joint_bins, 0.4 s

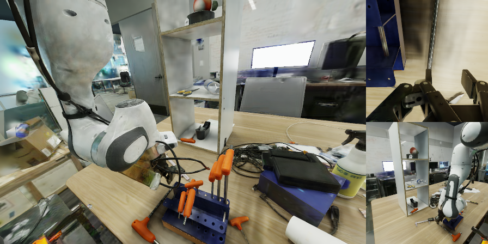R joints 2 32 -1 -149 -7 192 2, 452 22 61, 18 2 -98, -9 100 0, 41. Camera 203 -278 479, 73 53 -42, 55 -83 -8

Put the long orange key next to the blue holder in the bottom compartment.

129 121 123 102 129 137 127 127
